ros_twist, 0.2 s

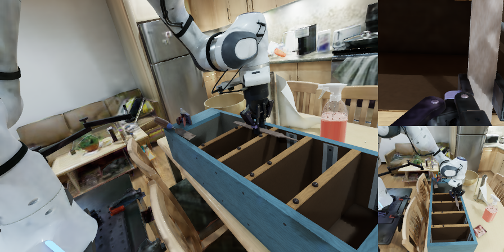R 618 -56 175, -1 1 -100, 100 -3 -1, 22. Camera 164 -440 483, 42 82 -39, 81 -53 -24

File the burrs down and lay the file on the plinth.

twist: {linear: {x: 0.005, y: 0.116, z: -0.001}, angular: {x: 0.00, y: 0.00, z: 0.00}}
gripper: {position: 0.000}
